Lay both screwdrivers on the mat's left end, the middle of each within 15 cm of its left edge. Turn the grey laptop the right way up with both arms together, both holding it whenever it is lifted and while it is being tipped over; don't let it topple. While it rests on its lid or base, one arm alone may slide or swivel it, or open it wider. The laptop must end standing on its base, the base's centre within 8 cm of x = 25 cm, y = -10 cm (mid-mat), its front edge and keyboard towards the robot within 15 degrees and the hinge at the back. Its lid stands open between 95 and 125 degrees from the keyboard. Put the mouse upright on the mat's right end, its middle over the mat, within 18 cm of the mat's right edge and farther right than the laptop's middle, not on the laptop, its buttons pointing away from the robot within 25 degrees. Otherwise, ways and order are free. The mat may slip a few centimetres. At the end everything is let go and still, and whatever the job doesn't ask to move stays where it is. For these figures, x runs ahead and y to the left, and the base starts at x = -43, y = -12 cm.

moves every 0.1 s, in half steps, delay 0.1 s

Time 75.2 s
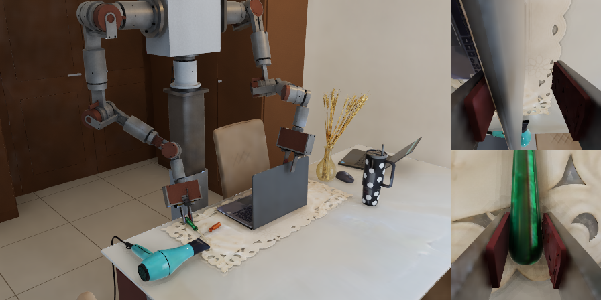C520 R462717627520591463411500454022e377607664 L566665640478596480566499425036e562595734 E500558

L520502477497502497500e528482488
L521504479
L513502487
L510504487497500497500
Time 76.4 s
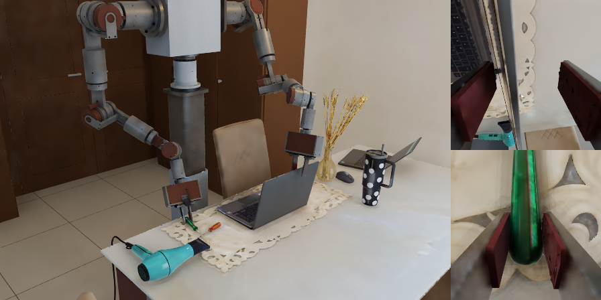C520 R462717627520591463411500454022e377607664 L575664629483595472566490425045e569590730 E500558

L497474503e517494506
L499474501e520492505
L501474504
L500480503
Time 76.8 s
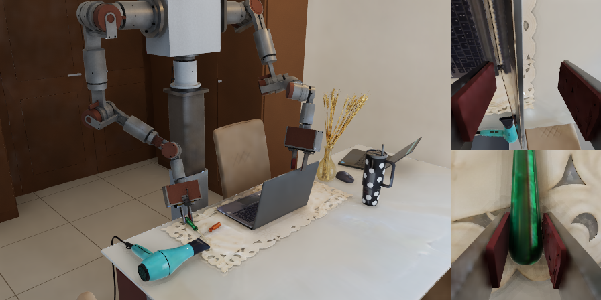C520 R462717627520591463411500454022e377607665 L574659630483595473566490425045e571589732 E500558

R500488503 L496482504
R499476504 L493480507
R497474506 L492480509
R496474504 L493480510
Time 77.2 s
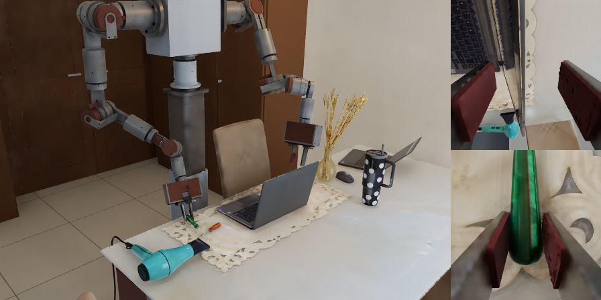C520 R463714627520590463411501454022e376606665 L573654631483595472566490425045e572589733 E500558

R496474504 L493478510
R497474506 L493478510
R497474506 L492480509
R496474504 L492480509
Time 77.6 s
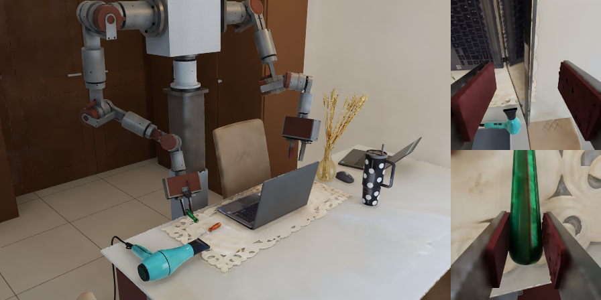C520 R463708628520590463411501454022e373606667 L571649633483595472566490425045e572590734 E500558

R497484503 L496488504
R499496501
hold
hold
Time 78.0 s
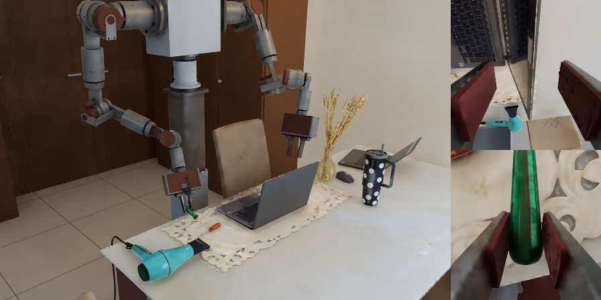C520 R463705628520590463411501454022e372605668 L570647634483595472565490425045e572590735 E500558

hold
R501498499503500503500e504502496
R506496497509498506500e510506487
R513492498514494508500e515508479
R523482500520490508500e522512469
R530474507526486505500e525512463
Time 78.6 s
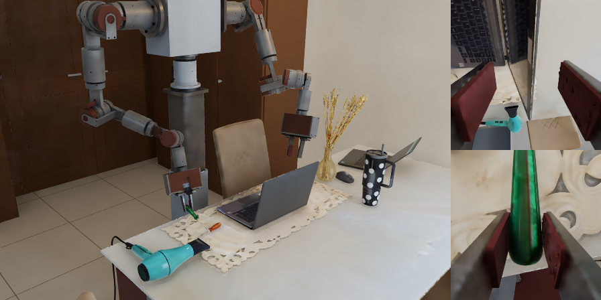C520 R464704629516594471413500450022e374606665 L570647634483595472565489425045e572590735 E500558

R535468512528484503500e527512462
R537464517527482501500e527510464
R534466514521482498500e522508472
R521478510513490498500e514504483
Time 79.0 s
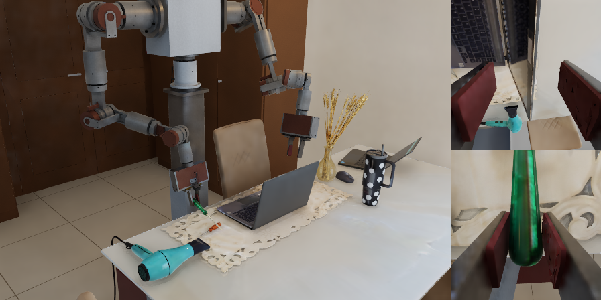C520 R471698632516598493420509440022e379608658 L570647634483595472565489425045e572590735 E500558

R509492503e504502493
hold
hold
hold
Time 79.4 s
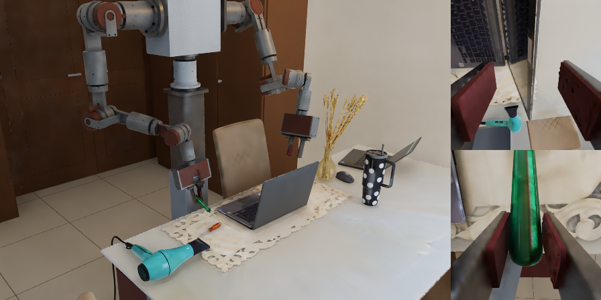C520 R473695633517598497422511438022e382609656 L570647634483595472565489425045e572590735 E500558

hold
R507498507503496500500e504500496
R531492522511488497500e522504486
R561482540524476493500e545504474
R585468556532466487500e563504464
R604446563537462483500e576502457
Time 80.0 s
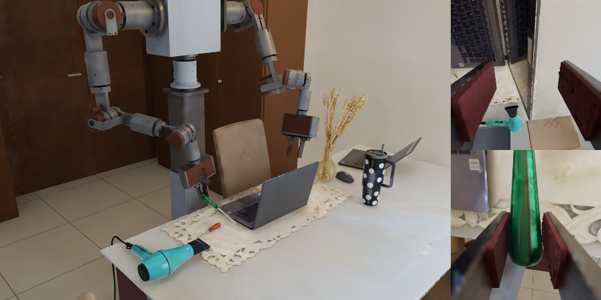C520 R481693639520597512432522430022e388610652 L570647634483595472565489425045e572590735 E500558

R608424567539458477500e582498454
R604410560536458471500e577494455
R591410550531464471500e567490460
R570422537524472476500e555490470
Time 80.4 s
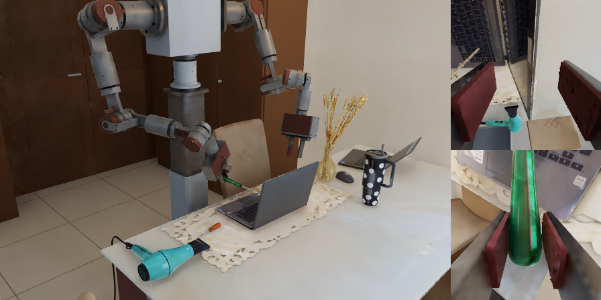C520 R503677653527585545463552423022e403609643 L570647634483595472565489425045e572590735 E500558

R540450519514484486500e532492481
R514480506506494494500e513498493
R503496500
hold
